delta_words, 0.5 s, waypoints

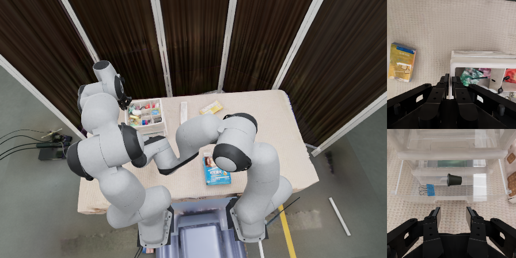R -270 1104 470, -9 86 50, 99 1 16, 42. L -413 985 680, -1 100 1, 98 1 18, 5. Camera 1226, -2 88 48, 100 2 0

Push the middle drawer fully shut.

R left 8 down 9 away 42 tipaway 2 close 1 L right 4 down 7 near 1 tipright 1 close 5
